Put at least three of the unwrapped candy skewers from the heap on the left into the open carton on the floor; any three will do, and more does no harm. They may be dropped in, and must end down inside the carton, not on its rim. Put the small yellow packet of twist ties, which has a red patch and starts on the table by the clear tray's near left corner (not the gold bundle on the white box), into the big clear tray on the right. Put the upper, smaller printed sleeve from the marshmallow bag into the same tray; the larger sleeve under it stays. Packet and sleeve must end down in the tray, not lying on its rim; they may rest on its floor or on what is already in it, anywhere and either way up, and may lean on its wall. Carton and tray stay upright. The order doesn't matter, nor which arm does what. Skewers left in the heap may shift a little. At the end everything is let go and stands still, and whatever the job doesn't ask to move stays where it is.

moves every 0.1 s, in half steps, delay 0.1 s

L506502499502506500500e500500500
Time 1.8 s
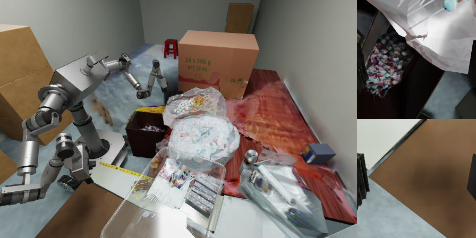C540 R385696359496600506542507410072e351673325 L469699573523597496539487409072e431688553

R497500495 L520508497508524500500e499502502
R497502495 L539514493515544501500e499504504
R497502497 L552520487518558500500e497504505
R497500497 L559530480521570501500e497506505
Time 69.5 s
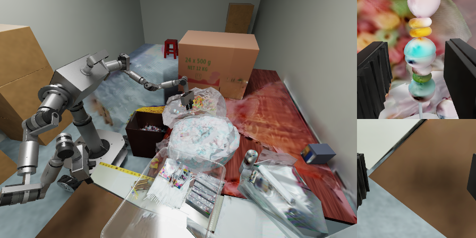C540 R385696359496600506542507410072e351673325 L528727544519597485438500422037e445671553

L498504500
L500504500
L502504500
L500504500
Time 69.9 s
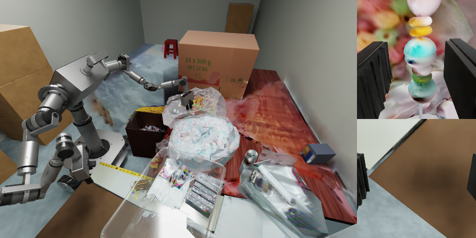C540 R385696359496600506542507410072e351673325 L528727543519597485438500422037e445672553

L500506500
L500506500
L500504500
L500504498
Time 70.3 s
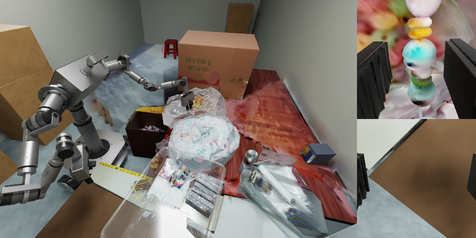C540 R385696359496600506542507410072e351673325 L528728543519597485438500422037e445672553

L500504498
L502506500
L502506500
L500504500
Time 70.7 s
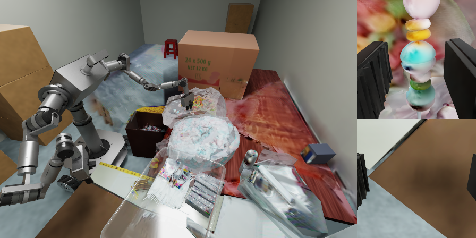C540 R385696359496600506542507410072e351673325 L528729543519597485437500422037e445672553

L500504500
L500506500
L500506500
hold
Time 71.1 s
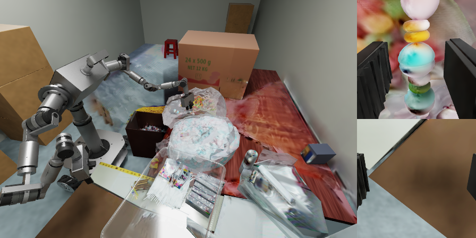C540 R385696359496600506542507410072e351673325 L528730542519597485437500422037e445673553

L500502498
L500504498
L500504500
L502504500
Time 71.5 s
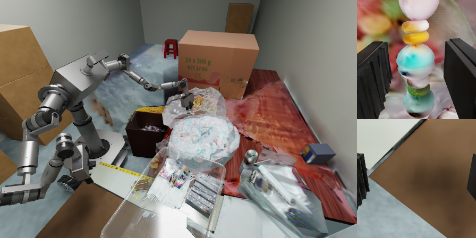C540 R385696359496600506542507410072e351673325 L528731542519597485437500422037e445673553

L502506500
L500506500
L500504500
L500504500
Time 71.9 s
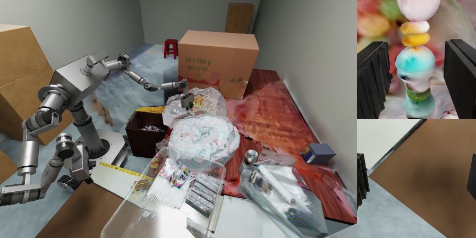C540 R385696359496600506542507410072e351673325 L528732542519597485437500422037e445673553

L501504498
L501504498
L500504500
L500504500
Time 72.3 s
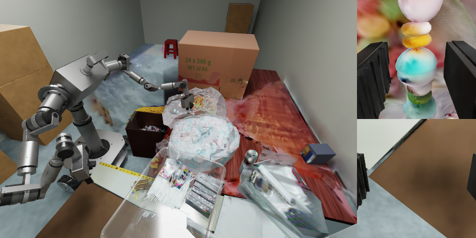C540 R385696359496600506542507410072e351673325 L529733542519597485437500422037e445673554

L500500500
L500500500
L500500500
L498498500
L498496500
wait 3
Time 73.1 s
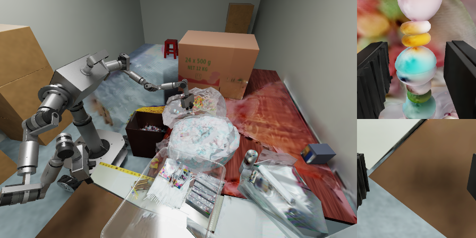C540 R385696359496600506542507410072e351673325 L529733542519597484437500422037e444674553

L500502500505498495495
L500504502509496487495
L499506502510496489500
L496504501505500497500
hold
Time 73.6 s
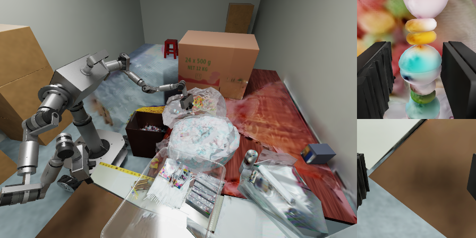C540 R385696359496600506542507410072e351673325 L529733543526596490439508421033e441677551

hold
hold
L500500500500500500467
L500500500500500500467
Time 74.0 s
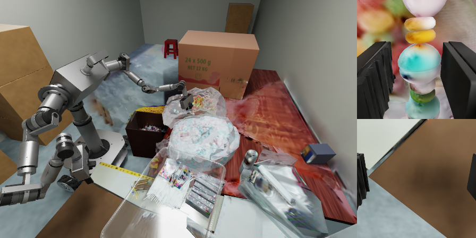C540 R385696359496600506542507410072e351673325 L529733543526596490439508421024e441677551

L500500500500500500485
L500500500500500500485
L500500500500500500485
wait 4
L499488502
L495476503
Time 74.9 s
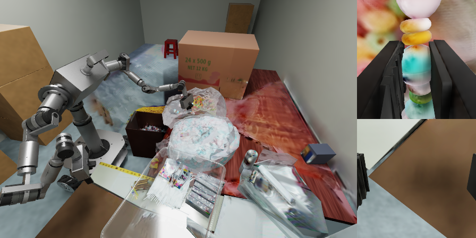C540 R385696359496600506542507410072e351673325 L528733543525596491439508421016e441677551

L491462506
L490452509
L492450508
L492448508
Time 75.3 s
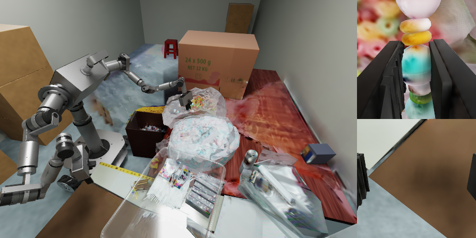C540 R385696359496600506542507410072e351673325 L526725545524596491439508421016e441676550

L491450506
L491448506
L488438501501500504490
L486428495500500510490
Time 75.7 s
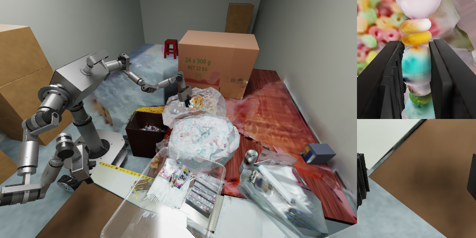C540 R385696359496600506542507410072e351673325 L523714546524597491439507421016e442672548

L488420493500500510490
L485420489503502512490
L494452493501502506490
L503486497
